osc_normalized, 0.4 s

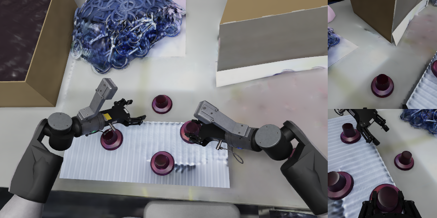R 385 -6 120, 34 71 -62, 90 -43 0, 41. L 457 184 101, 50 -60 -62, -77 -64 0, 69. Camera 124 -2 860, 40 11 -91, 4 -99 -10

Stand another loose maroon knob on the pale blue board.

[-0.119, 0.141, -0.154, 0.002, -0.002, 0.185, 1.00, 0.107, -0.104, -0.035, -0.007, -0.007, -0.023, -0.99]
